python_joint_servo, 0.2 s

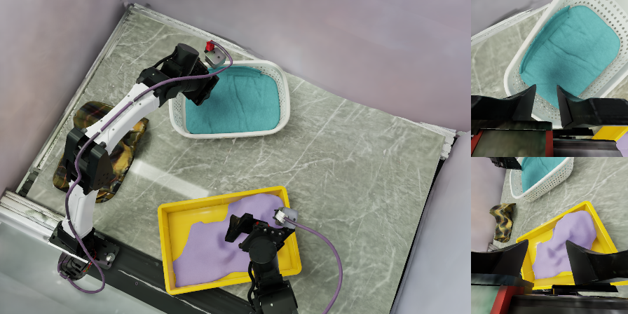R joints 41 52 38 -17 9 37, 234 -107 179, 74 44 -50, 20 -87 -46, 86. L joints -12 127 114 -39 6 9, 540 178 123, 58 -24 -78, -39 -92 -1, 47. Camera 87 -132 1241, 26 12 -96, 41 -91 0
right.servo_j([0.707, 0.915, 0.664, -0.289, 0.148, 0.652])
right.gripper.move(0.086)
left.servo_j([-0.207, 2.222, 1.993, -0.676, 0.111, 0.163])
left.gripper.move(0.047)

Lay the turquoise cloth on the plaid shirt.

left.servo_j([-0.221, 2.311, 2.158, -0.733, 0.180, 0.212])
left.gripper.move(0.048)
